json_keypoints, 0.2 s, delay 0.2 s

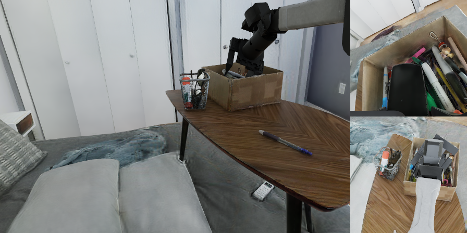R 666 24 91, 78 1 -62, -28 -88 -37, 73. Camera -58 474 304, 88 -26 -39, -31 -95 -6
{"arm": {"points": [571.6, 23.2, 165.8, 678.8, 65.5, 108.5, 652.4, -16.9, 74.0]}}

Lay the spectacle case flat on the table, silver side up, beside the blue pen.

{"arm": {"points": [571.3, 23.2, 165.9, 678.2, 65.3, 107.7, 651.3, -17.1, 73.4]}}
